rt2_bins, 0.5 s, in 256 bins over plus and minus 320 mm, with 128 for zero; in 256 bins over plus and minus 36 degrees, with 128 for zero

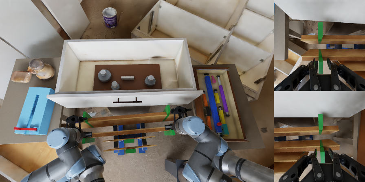R 269 -232 602, 10 1 -99, 12 -99 0, 50. L 199 300 600, 10 1 -99, 13 -99 0, 48. Camera 148 6 1476, 37 -1 -93, 4 -100 2

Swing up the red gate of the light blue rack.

0 127 128 139 128 129 128 104 127 128 139 128 129 128 103
